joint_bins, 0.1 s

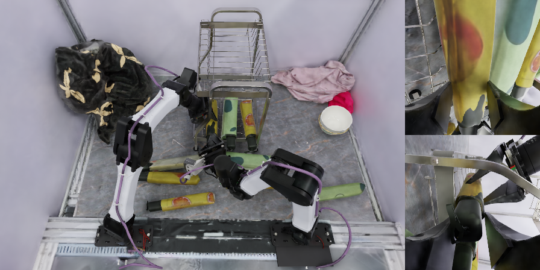R joints 56 109 36 61 29 -82, 333 -7 105, 87 45 -19, 19 4 98, 35. L joints -25 132 117 -50 25 -38, 429 1 100, 16 -56 -82, 7 -82 57, 44. Camera -158 12 962, 51 2 -86, 0 -100 -2

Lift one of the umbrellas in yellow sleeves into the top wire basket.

130 126 126 128 130 128 0 128 128 128 129 128 127 0
